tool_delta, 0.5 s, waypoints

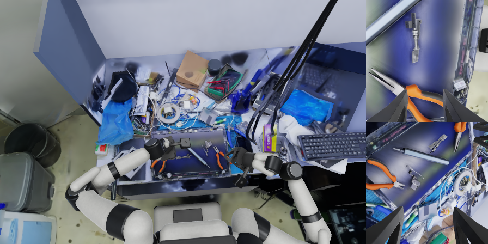R 189 1015 254, -57 79 25, -72 -62 31, 48. L -58 1129 305, 27 96 -6, 14 -10 -98, 34. Camera 1246, -1 92 38, 100 1 0

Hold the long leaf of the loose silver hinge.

R498498543477515531484 L526485554496510497487
